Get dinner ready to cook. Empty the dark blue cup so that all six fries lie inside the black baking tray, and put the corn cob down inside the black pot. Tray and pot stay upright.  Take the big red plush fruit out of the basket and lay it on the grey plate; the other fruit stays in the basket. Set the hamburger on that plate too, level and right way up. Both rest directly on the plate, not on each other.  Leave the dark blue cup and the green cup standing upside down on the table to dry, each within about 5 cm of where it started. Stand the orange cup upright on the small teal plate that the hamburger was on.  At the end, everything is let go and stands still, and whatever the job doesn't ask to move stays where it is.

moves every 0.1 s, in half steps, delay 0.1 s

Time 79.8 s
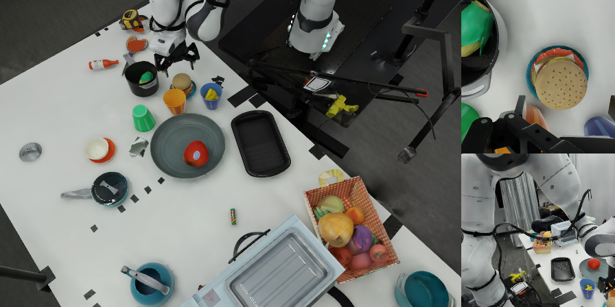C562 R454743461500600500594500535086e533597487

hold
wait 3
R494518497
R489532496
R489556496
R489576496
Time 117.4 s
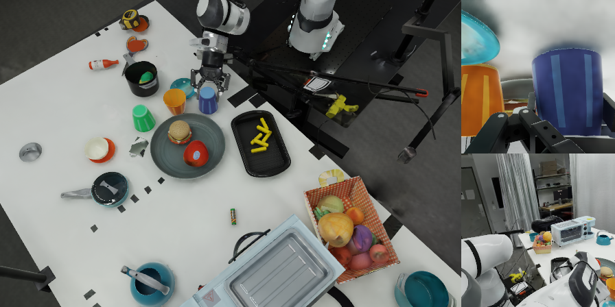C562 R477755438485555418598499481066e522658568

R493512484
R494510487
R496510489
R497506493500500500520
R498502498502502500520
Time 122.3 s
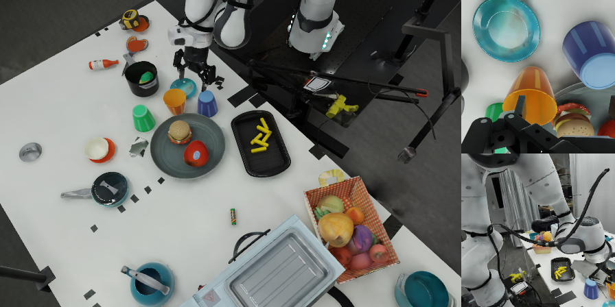C562 R465739442484596478583501444086e539593490

R449488480525544474500
R427484476528560471500
R415498476525564472500
R409518473521564475500
R431544479515544482500
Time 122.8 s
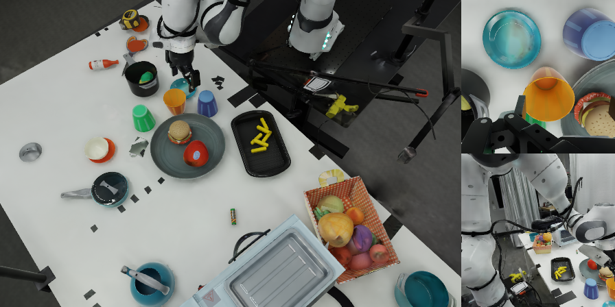C562 R456733440495600495558499418086e539594485

R450560483510526488500
R470556488508510491500
R482542489505502493500
R488528490505500495500
R490518490503498494500
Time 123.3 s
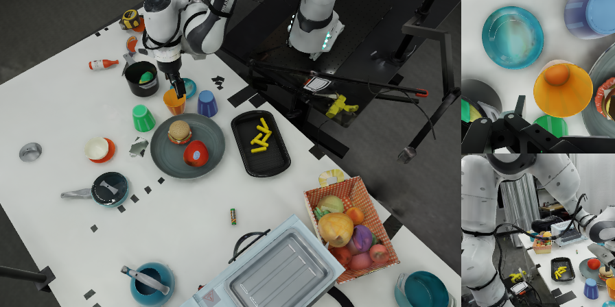C562 R451738439498600499547500412086e533599481

R492516490503498494500
R494516491503496494500
R494516491
R495514493
R497510495
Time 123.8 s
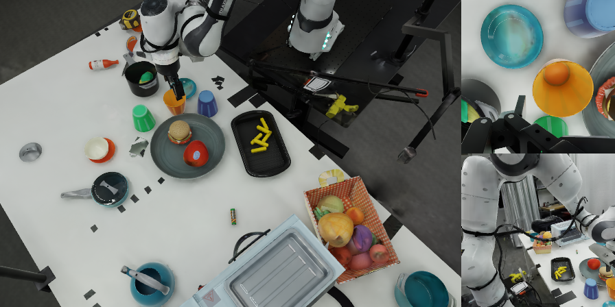C562 R450740438500600501547501412086e531600480

R498504500
hold
R502496500
R504496499
R504496499
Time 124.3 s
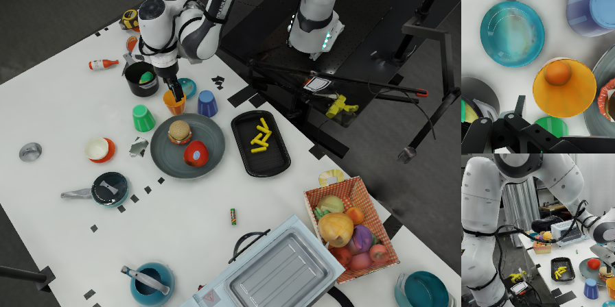C562 R449741438500600501549501413086e530601479

R504496499
R504496501
R504496501
R504496501
R504496501
R504496501
R504496501
R504498501
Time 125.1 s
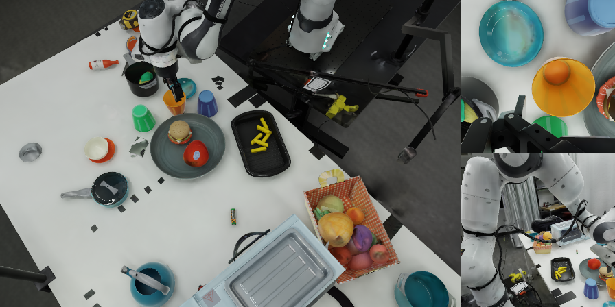C562 R449740438501600500548500412086e530601479

R504500501
R504500501
R506502501
R504502501
hold
hold
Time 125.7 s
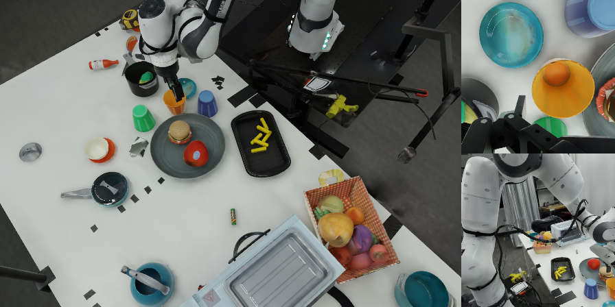C562 R450740438501600501548500412086e530601478

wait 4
R494514497
R489528496
R489550496
R487570496
R487580496
R485582495
R483566495
